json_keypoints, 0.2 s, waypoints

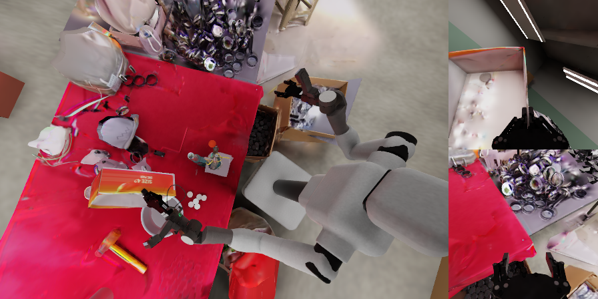R 455 -349 195, 80 -8 -59, -11 -99 -1, 70. L 638 440 373, 94 -13 31, -31 -68 66, 3. Camera 425 195 1119, 8 -11 -99, -80 -60 0
{"right": {"points": [358.4, -339.2, 265.6, 459.7, -304.0, 195.3, 450.1, -393.6, 194.4]}, "left": {"points": [524.7, 455.3, 336.8, 634.3, 431.9, 381.2, 641.5, 447.9, 365.7]}}

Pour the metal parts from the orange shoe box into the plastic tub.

{"right": {"points": [358.2, -340.1, 265.1, 459.2, -303.3, 195.2, 450.8, -393.1, 194.1]}, "left": {"points": [504.3, 482.9, 312.6, 610.7, 474.0, 368.2, 617.5, 485.9, 353.6]}}
